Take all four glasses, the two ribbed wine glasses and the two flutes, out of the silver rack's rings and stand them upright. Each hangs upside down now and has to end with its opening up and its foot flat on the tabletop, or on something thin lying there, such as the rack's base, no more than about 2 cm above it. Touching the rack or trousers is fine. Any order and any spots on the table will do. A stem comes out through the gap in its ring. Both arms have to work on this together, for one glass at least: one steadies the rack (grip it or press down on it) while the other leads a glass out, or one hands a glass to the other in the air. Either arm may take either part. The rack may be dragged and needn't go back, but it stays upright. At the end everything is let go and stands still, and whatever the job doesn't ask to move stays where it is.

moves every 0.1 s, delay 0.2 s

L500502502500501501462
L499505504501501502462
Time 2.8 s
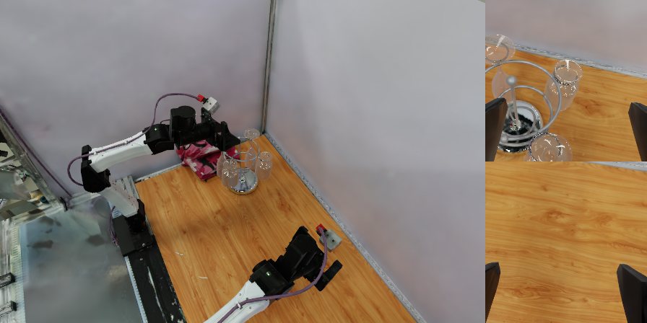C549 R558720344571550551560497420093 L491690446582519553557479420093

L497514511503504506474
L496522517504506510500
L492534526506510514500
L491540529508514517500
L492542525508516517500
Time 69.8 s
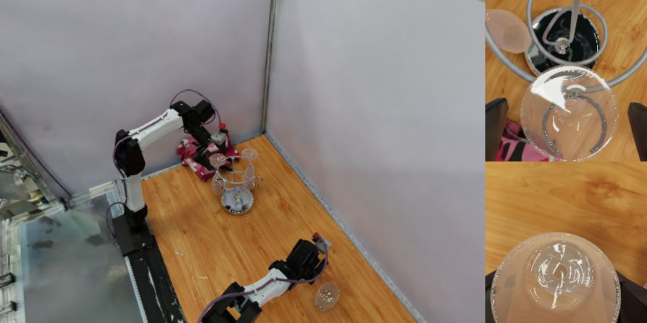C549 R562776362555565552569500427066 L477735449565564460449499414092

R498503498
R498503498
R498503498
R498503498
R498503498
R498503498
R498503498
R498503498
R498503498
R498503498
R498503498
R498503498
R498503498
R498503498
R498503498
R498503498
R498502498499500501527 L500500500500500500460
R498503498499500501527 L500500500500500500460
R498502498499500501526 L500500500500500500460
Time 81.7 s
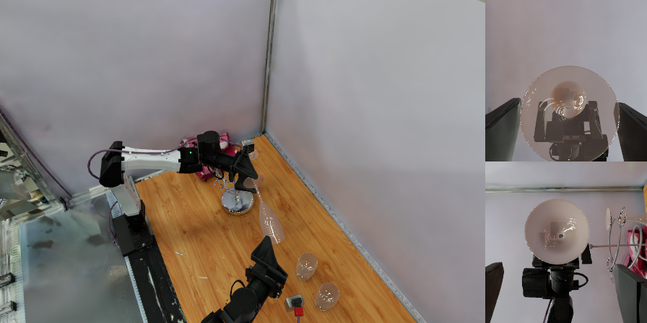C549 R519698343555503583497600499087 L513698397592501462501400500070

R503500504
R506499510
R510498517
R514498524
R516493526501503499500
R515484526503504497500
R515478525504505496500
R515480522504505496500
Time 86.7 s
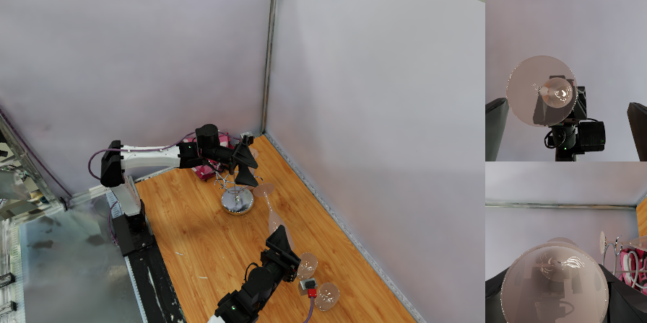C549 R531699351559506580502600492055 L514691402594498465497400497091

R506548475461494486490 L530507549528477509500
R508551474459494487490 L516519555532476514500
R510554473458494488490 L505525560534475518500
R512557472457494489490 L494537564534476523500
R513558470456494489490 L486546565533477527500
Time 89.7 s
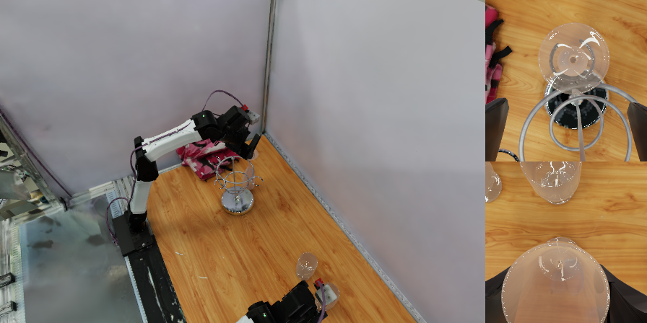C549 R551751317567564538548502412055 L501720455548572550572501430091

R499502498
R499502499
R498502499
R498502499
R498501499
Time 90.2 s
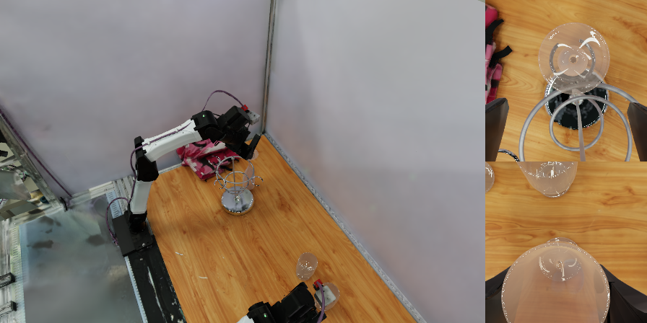C549 R551753316566566536548500412055 L501721455548572550572501430091

R498501499
R498501499
R498501499
R498501499
R498501499
R498501499
R498501499
R498501499
R498501500
R499501500
hold
R499501500
R499501500
R499501500500500501532 L501501501
R499501499500500501532 L502503502
R499501500500500501530 L505510504
R501498502 L508517506
R503492503 L511525509
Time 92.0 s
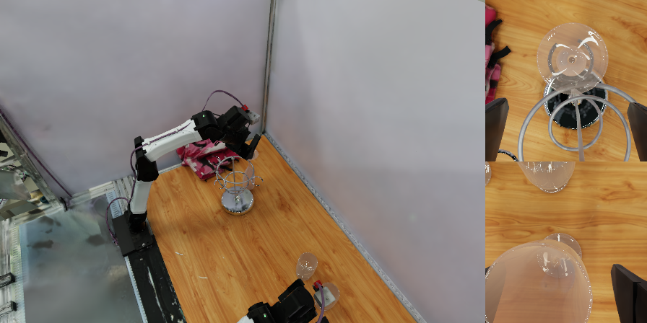C549 R550754315565567535548499412084 L502721455549572550572500430091

R503487503 L513525511
R501476502 L514522514
R501464502 L514521514
R502451502503500497500 L514520514
R502442503503500495500 L513522513
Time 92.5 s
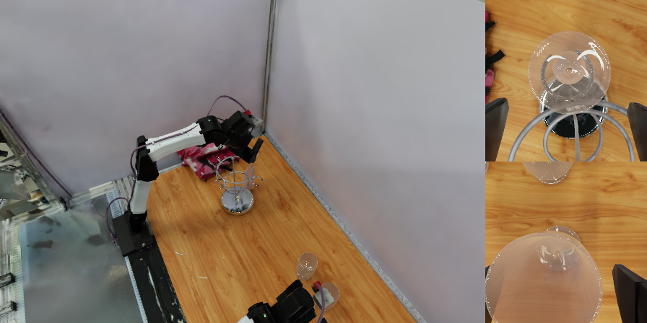C549 R548755315563570534547499412085 L505728457549572550572499430091

R501450502503500496500 L512522512
R498463501502500497500 L510521512
R498477500 L507517509
R499484501 L505514507
R502484502502500497500 L503512505
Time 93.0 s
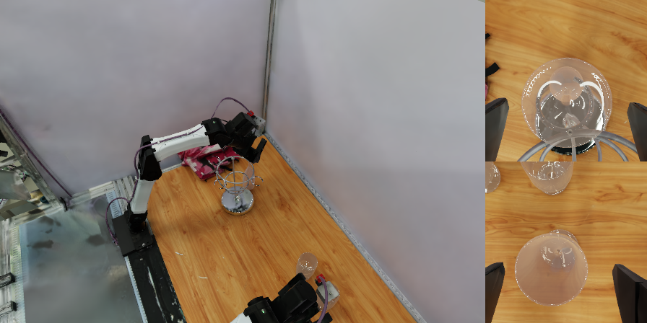C549 R549742315565568534547499412085 L508732460550571550572498431091

R504481503503500496500 L502512505
R505480504504500495500 L501512504501501503500
R505482504504500495500 L501512504500501503500
R503487503503499497500 L501513504500501504500
R502493503 L500512504500501503500
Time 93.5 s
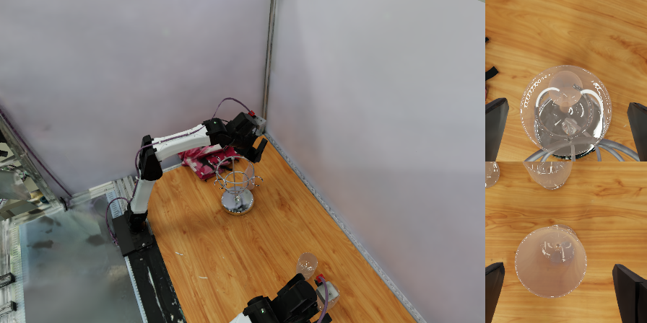C549 R548741314564569534547499412085 L509732461550570550572498431091

R502497503 L500511504500500503500
R501501502 L500506502
R501502501
R501502501
R501502501 L500498500
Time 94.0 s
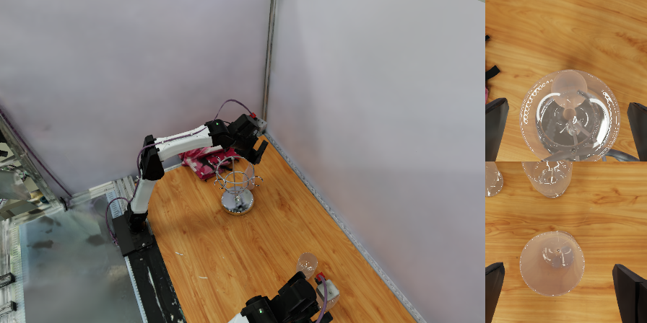C549 R549738315566566535547499412085 L509736462548572550572500430091

R501502501 L500498500
R501502501 L500498500
R501502500 L500498500
R501502500 L500498500
R501502500 L500498500
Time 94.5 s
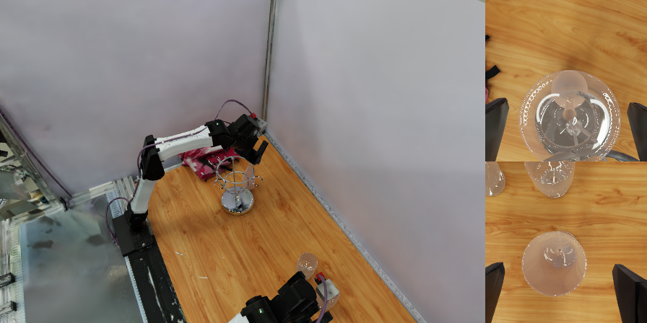C549 R548738315566566536548500412085 L509736462548572550572500430091

R501502500 L500498500
R501502500 L500498500
R501502499 L500498500
R500502499 L500498501
R500502500 L500498501
hold
L500498500
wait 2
L500498500500500500460
L500498500500500500460
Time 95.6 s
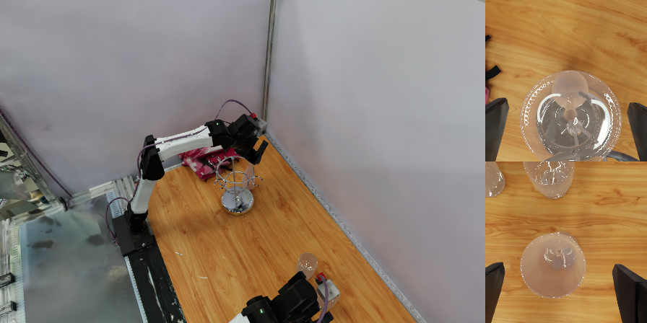C549 R549738315566566535548500412085 L509736462548572550572500430091

L500498500500500500460
L500501500500500500460
L499501499500500500460
L499502499500500501460
L499499500
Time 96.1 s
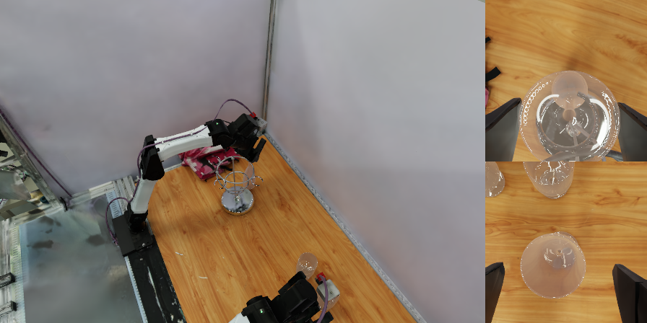C549 R549738315566566535548500412085 L510735462549571550572500430069

L499497500
L500494501
L500493501
L500495500
L498499499
L498501499
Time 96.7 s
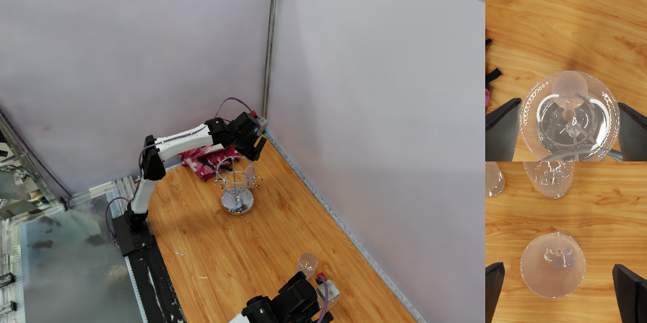C549 R549738315566566535548500412085 L510733462549571550572500431069

L498502500
hold
hold
hold
hold
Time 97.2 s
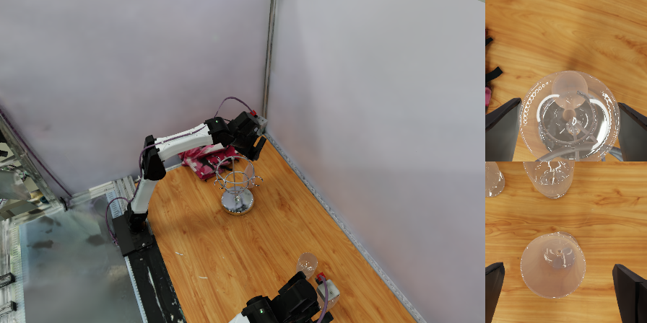C549 R549738315566566535548500412085 L509733462548572550572500431069

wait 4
R500500499501501500500 L501499500
R500499499
R500495499504504499500 L502500502
R500491498507506499500 L503500504
R501484496512509498500 L505501508
